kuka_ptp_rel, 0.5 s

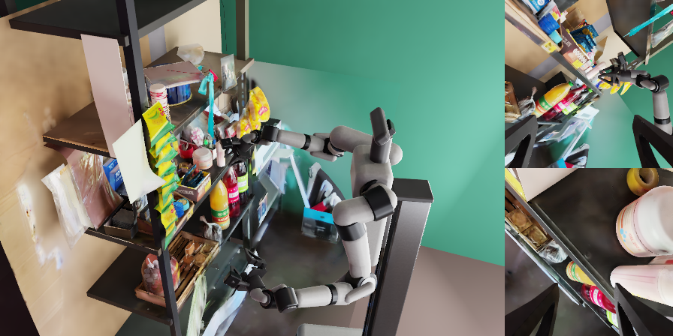R joints -9 49 6 -127 -9 69 -50, 582 -350 69, 62 1 -78, 47 -80 36, 47. L joints 21 9 36 -125 39 71 -74, 459 194 37, 53 -83 16, -55 -20 81, 81. Torso joints 707. Base. Camera 287 1334 1197, 9 -82 -56, -99 -11 0

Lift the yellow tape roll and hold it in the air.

R: PTP_REL {A1 -38.78, A2 -3.02, A3 -40.21, A4 34.14, A5 -13.72, A6 -3.63, A7 -20.01}
R: GRIP(29.5)
L: GRIP(79.9)
SET_base({forward 0.0, left 0.0, turn_left -0.08})
